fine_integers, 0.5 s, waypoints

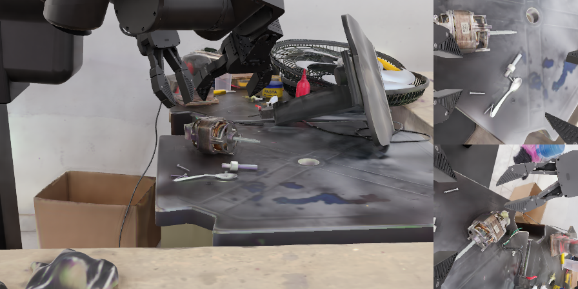R 335 -102 166, -21 69 -70, 96 29 0, 96. L 242 18 128, 31 -32 -89, -73 -68 0, 47. Camera 232 -1278 428, 7 95 -30, 100 -7 0
33513,-10239,16576,-14517,-19493,-6141,9566,24222,1826,12816,26541,-11546,6297,4737

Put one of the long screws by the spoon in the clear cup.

33096,-16316,18586,-16878,-18055,-7017,9638,22992,-2352,12201,26583,-12524,5190,3643
